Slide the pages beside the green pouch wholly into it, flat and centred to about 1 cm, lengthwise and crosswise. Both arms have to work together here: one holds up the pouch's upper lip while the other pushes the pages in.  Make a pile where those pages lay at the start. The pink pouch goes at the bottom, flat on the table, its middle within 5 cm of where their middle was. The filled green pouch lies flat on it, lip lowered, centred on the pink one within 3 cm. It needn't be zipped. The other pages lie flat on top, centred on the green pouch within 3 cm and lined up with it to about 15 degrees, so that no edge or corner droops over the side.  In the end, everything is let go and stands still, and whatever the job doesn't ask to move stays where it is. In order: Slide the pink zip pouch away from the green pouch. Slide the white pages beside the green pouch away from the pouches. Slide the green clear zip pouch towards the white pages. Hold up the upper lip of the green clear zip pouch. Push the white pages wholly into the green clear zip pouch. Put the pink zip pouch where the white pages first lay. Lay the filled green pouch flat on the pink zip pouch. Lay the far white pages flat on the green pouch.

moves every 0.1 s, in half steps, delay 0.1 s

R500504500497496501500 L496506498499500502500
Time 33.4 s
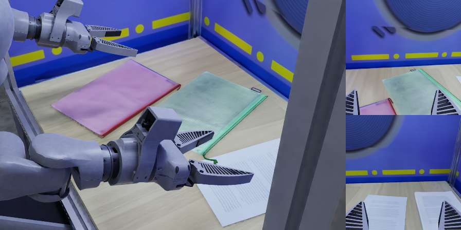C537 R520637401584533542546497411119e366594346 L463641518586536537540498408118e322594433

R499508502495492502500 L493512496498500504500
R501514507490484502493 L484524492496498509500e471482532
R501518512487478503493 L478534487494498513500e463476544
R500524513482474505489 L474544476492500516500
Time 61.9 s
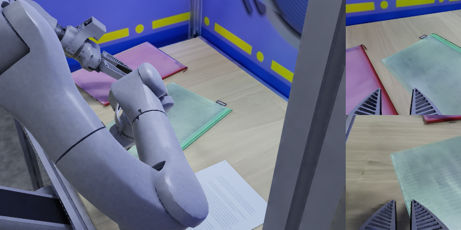C537 R455692462472584546584498554023e480619344 L461679532576564513518499402048e324610479

R471506477
R474506481
R476506481
R481506484
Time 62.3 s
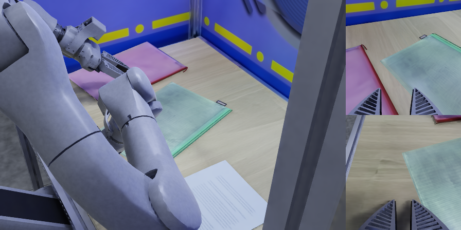C537 R450692459472584546584498554023e477619341 L461679532576564513518499402048e324610479

R483506485
R487506489
R488504492
R488504492
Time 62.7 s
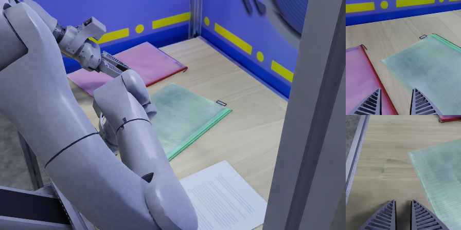C537 R447692457472584546584498554023e476619339 L461679532576564513518499402048e324610479

R487504489
R487506489
R489506490
R492504494e504496497
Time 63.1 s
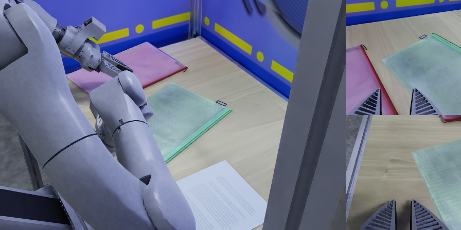C537 R446692456472584546584498554023e475619338 L461679532576564513518499402048e324610479

R495504496e504496500
hold
hold
hold
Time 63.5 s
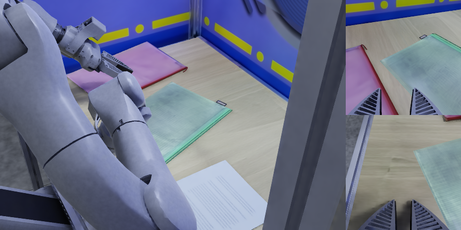C537 R445693455472584546584498554023e476618338 L461679532576564513518499402048e324610479

hold
R502488501 L509500495
R506476501501498498500 L517500493500502500500
R520466505506490496500 L537498487498508499500
R530464503510484494500 L550498484498510499500
R538476503517478488500 L562498479498512499500
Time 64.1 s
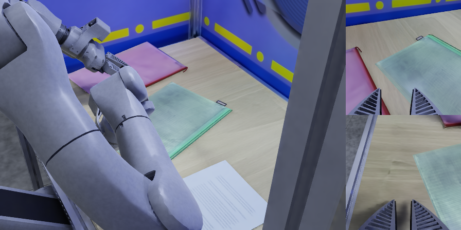C537 R447688455471584546582496558023e478615336 L466679530576564510515498401048e326612482

R542488501520474487500 L570498476498512499500
R531498495511484492500 L549496486500508500500
R533500496511482492500 L550496489500508500494
R532498498517476488500 L562500479498512499494
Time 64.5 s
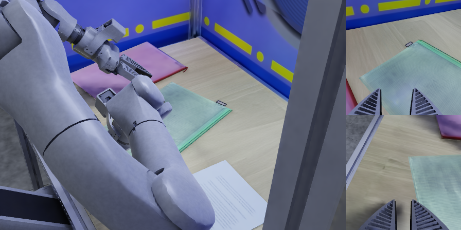C537 R453685456470580551572484568023e481607330 L477679525577564504508497400046e334616490

R529498496512482490500 L548496488498508499500
R527498495511482492500 L549494486498508499500
R534496499516476490500 L561498476498512499500
R527500495511482492500 L547496485498508499500
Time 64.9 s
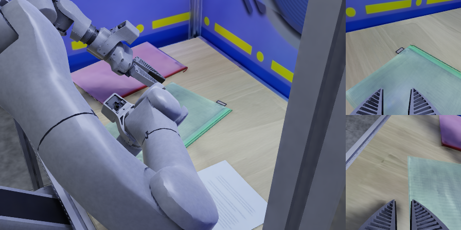C537 R459684456467577555557470576023e482603326 L489680520577564496499495400042e343620498

R527500495511482492496 L550496489498508499500
R532498498516476490500 L562498477498512499500
R526500497511482492500 L548494488500508500500
R527498495512480490500 L547494485500510500494
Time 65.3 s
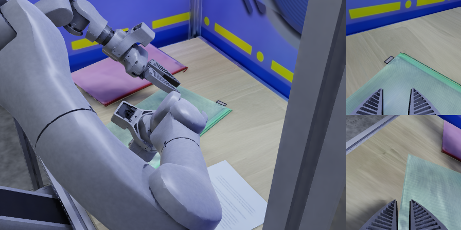C537 R464684455464574557546461580019e483600325 L498679517576564491493495400042e353622504

R535494497517474488500 L559498471497514501494
R528496498512482493500 L544494484499510502500
R530494502513482491500e503512513 L540492482501512503500
R536492504520474487500e506516519 L548498461500518504500
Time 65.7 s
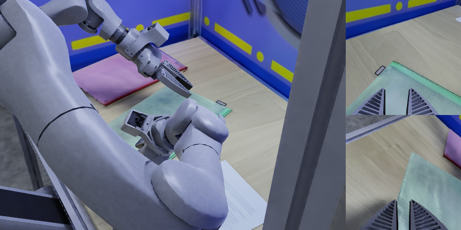C537 R471683455461571559530449581019e484601326 L507680510574565484485493401036e363622511

R529502496519468489500 L557494457499524506494
R533496501520470487500 L557490457501524507494
R544488506522470486500 L556488463501524507494
R542490505522470486500 L557488461501524507500
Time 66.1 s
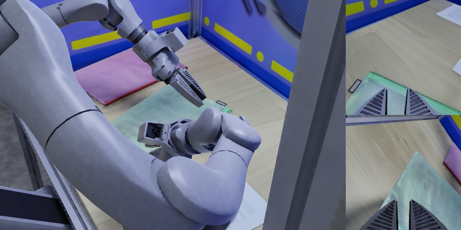C537 R476684454455567559511439578019e486603331 L515681500567569472470491405029e376620518

R542490505522470486500 L553486468502522505500
R540488504522470486500 L549484473503518504500
R539488506521468488495 L536488486503512504500
R538488505521468488495 L528488494502508501500
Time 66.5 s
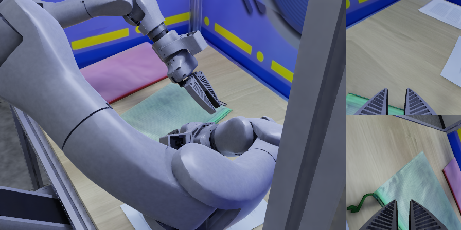C537 R486683453448563558486427567017e492606343 L524680491558572462455489411027e391615525

R537486507521470488500 L515494501
R530486506521470490500 L508496502
R528486507521468490500 L503498499
R539482508521470488500e543456552 L503498499
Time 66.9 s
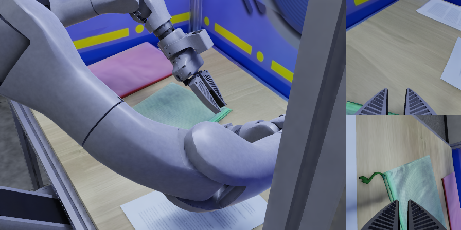C537 R492683453443561555470422554014e496607355 L526679491557572462454490412027e395614526

R534480508518476491500e535460537 Le503490508
R529490510515480492500e528466534 Le501490507
R525496517513484491500 L501498507
R520502519511488492500
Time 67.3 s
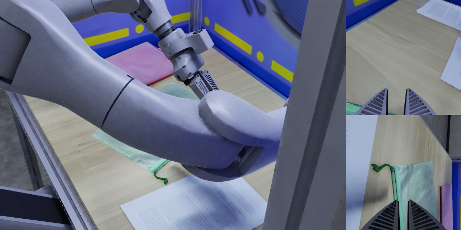C537 R496683452438559552458419542014e502602362 L526679491557572462454490412027e395613527

R510502512506494496500
R503504508
R499508506e508486502
R496512505e510484503
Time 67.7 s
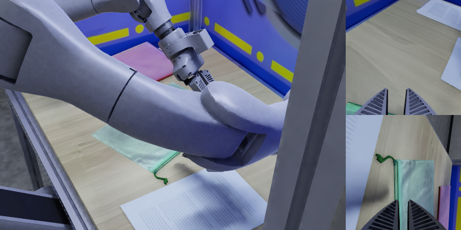C537 R497684454437558551456418537014e503600365 L526679491557572462454490412027e395613527

R511504510502498496500
R506504510
R501506507
R498504504
